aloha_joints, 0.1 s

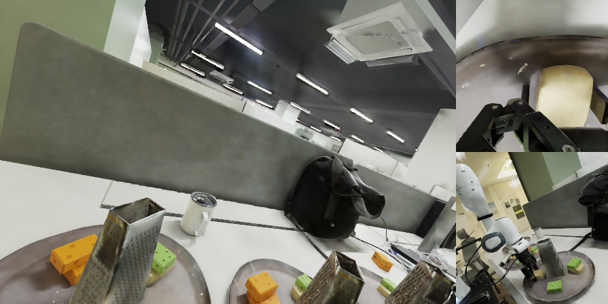R joints -20 29 -6 -153 -1 189 23, 370 -200 14, 10 -12 -99, 74 67 0, 67. Camera 312 513 346, 88 -45 -16, -37 -86 36
[-0.345, 0.498, -0.107, -2.676, -0.015, 3.302, 0.398, 0.76]

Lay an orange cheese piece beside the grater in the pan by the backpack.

[-0.339, 0.459, -0.114, -2.678, -0.015, 3.267, 0.395, 0.84]
